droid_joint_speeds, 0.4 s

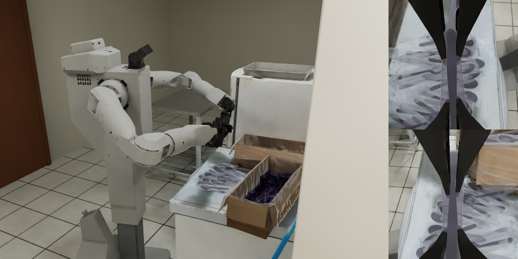R joints -72 -48 89 113 -63 -32 16, 506 47 210, 14 76 -64, 98 -18 -1, 9. L joints 79 57 -90 -106 36 24 60, 516 104 211, -13 -57 -81, -98 22 0, 7. Torso joints -168. Base. Head 6 55. Camera 695 -1642 917, -17 92 -34, 98 18 0

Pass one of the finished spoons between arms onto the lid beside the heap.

[0.00, 0.00, 0.00, 0.00, 0.00, 0.00, 0.00, 1.00, 0.00, -0.01, 0.00, 0.00, -0.01, 0.00, 0.00, 0.75, 0.000, 0.000, 0.000, 0.000, 0.00, 0.00]
